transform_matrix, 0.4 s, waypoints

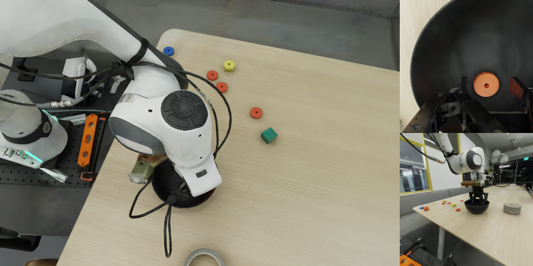R 497 -126 37, 0 -1 -100, 25 97 -1, 55. Camera 536 -342 731, -4 46 -89, 100 9 0
matrix: -0.969 0.246 -0.001 0.497 0.246 0.969 -0.011 -0.126 -0.001 -0.011 -1.000 0.037; gripper: 0.055

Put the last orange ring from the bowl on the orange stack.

matrix: -0.971 0.238 -0.003 0.505 0.238 0.971 0.002 -0.128 0.004 0.001 -1.000 0.018; gripper: 0.056
